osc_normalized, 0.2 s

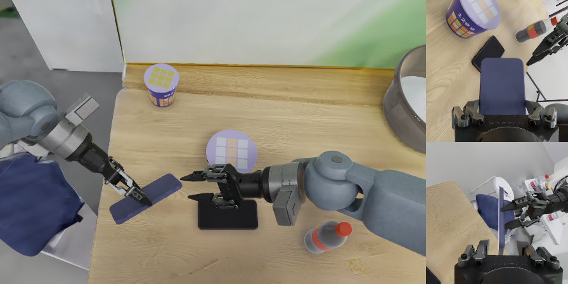R 374 -25 213, 15 83 -54, 61 35 71, 46. L 370 72 171, -38 -65 -66, -61 -36 70, 80. Camera 154 7 907, 43 -12 -90, -6 -99 10

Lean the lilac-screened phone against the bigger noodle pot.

[0.026, 0.151, -0.093, 0.002, -0.009, 0.002, 0.25, 0.000, 0.000, 0.000, 0.000, 0.000, 0.000, -0.31]
